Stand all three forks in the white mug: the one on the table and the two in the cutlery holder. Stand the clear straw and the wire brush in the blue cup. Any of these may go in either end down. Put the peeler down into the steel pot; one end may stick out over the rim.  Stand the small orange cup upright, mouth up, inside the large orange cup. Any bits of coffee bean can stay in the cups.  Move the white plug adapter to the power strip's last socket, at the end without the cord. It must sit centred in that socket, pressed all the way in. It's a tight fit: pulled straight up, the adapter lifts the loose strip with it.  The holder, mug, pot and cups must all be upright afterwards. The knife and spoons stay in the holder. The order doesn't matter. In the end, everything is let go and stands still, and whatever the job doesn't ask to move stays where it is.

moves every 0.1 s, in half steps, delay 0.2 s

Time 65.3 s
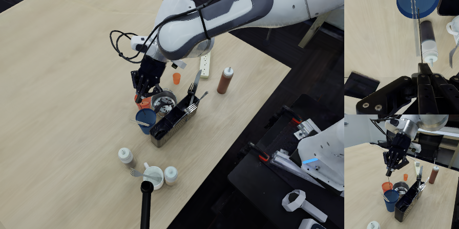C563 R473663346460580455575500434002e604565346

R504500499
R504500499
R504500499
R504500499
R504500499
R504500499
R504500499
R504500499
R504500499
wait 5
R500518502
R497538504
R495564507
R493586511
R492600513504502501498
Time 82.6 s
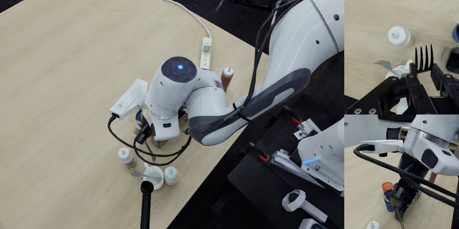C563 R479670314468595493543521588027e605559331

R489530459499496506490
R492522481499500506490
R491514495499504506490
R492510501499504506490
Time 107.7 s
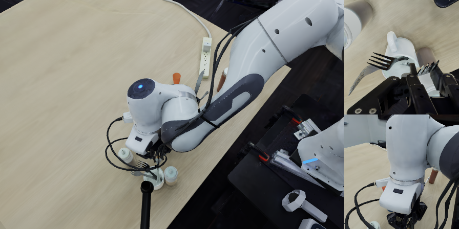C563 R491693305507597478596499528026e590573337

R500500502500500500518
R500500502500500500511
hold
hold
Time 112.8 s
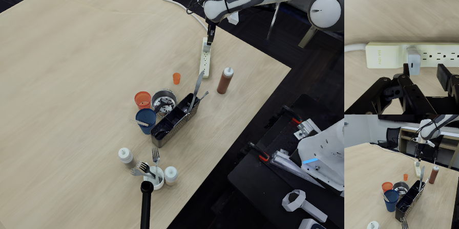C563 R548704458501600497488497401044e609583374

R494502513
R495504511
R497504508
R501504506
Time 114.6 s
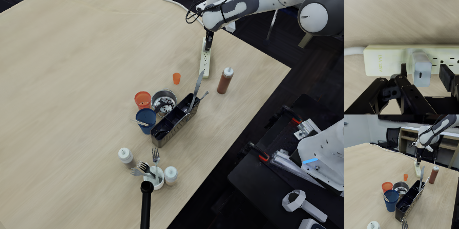C563 R547715460500600500487500401050e606589376

R498506502
hold
hold
hold
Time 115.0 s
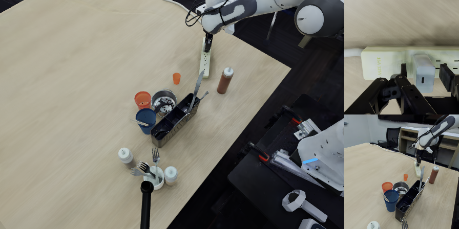C563 R547718460500600500487500401050e606591377

R500498500500500500460
R500498500500500500460
R500500500500500500460
R500500500500500500463
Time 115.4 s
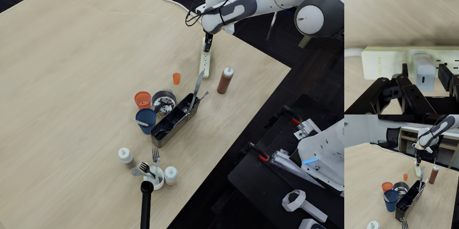C563 R547717460500600500487500401042e606591377

R500500500500500500472
R500500500500500500477
R500500500500500500477
R500500500500500500477
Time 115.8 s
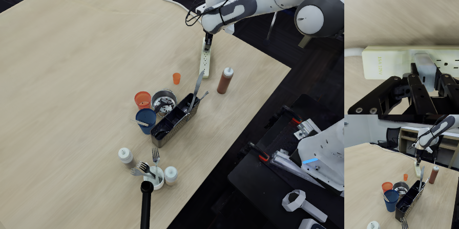C563 R547717461500600500487500401023e605591377

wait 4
R500502498504500499490
R500504498508500499490
R499504496514500498490
R503506494516500498490
R504506487516500498490
R508506483516500498490
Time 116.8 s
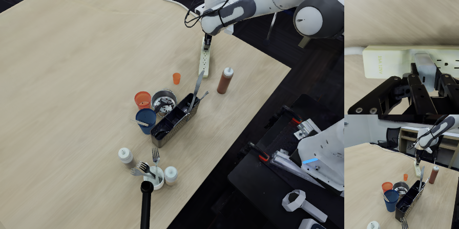C563 R546717462501600505487505401023e604590376

R510506481516500498490
R512506480516500498490
R511506478516500498490
R513506478516500498490
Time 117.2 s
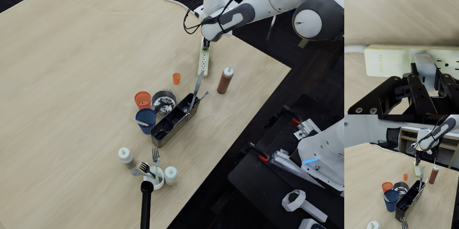C563 R545717462502599513487513402023e602589374

R513506478514498498490
R513506478514498498490
R513506476514500498490
R513506476514500498490
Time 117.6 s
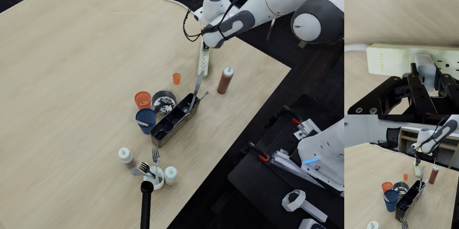C563 R545717462503598521487521403023e600587370

R513506476514500500490
R513508476514500500490
R515500474510500501490
R515490474
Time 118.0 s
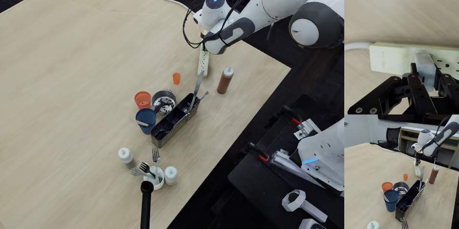C563 R545717461504595529488530405023e597586367

R515480472
R515470472
R515462472
R514454470
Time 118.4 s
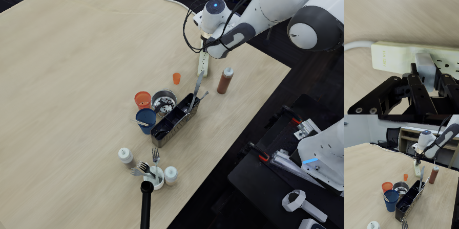C563 R545716461504594534488534407023e596585364

R517462472
R519472473
R523482475494502497490
R523488475494502497490
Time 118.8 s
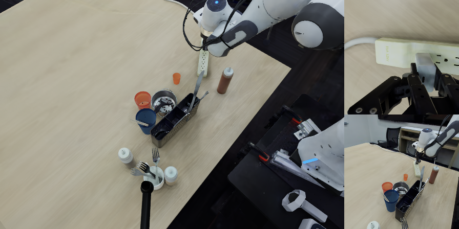C563 R544711460503594535488535407023e597583363

R523490477494502497490
R521490477496502497490
R518490480
R512490484
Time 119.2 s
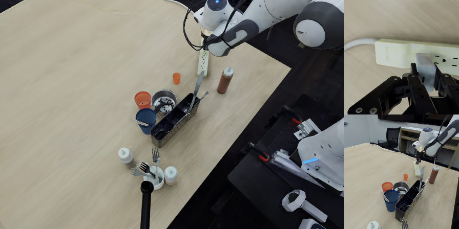C563 R545711459504594534488534407023e597581363

R507494489
R501498494
hold
R496504502
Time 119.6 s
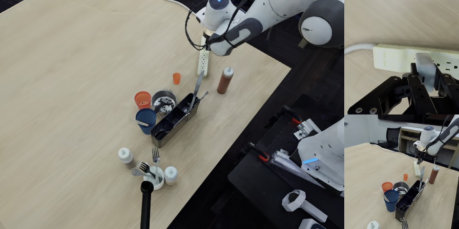C563 R547710457505594532488533406023e598579362

R497504504
R497504504
R497504504
R497504504
R497504504
R497504504
R497504504
R497504504
R497504504
R497504504
R495502505
R495500505
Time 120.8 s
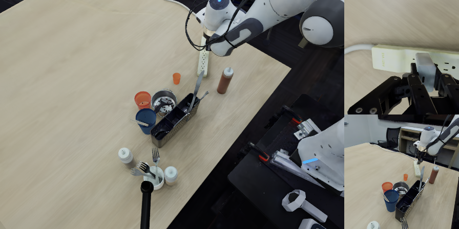C563 R547710456505595532488533406023e599579361

R495500505
R497500504
hold
hold
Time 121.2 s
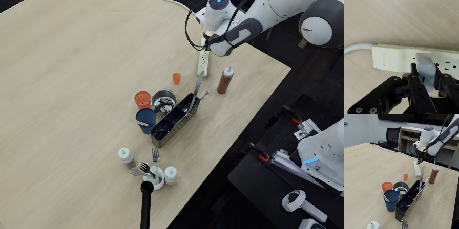C563 R547710457505594532488533406023e598579361

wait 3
R497496480496500501490
R493490463492500501490
R487482429482500502490
R485472399472502504490
